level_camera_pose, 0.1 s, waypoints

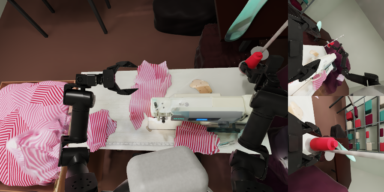R 471 854 471, 14 55 82, 99 1 -17, 62. L -105 682 337, 98 17 4, -5 48 -88, 92. Camera 1072, -12 93 34, 99 13 0
R618713368514555582599501483062 L474671334598517504495548412092

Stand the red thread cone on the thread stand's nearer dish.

R618714368514555582598501483021 L474670334598517503495548412092
